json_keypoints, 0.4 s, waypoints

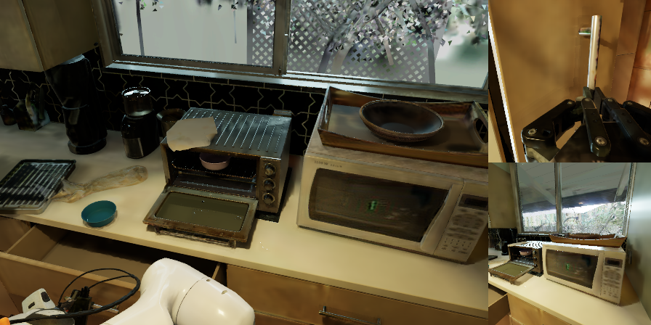R 88 460 -135, 75 8 -66, -66 -7 -75, 12. Camera -362 -245 862, 77 30 -56, 36 -93 0
{"arm": {"points": [-2.0, 449.9, -56.2, 98.2, 460.8, -123.3, 77.1, 458.6, -147.5]}}

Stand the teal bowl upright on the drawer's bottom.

{"arm": {"points": [-7.7, 448.7, -57.1, 100.1, 460.7, -115.8, 62.3, 456.5, -158.4]}}
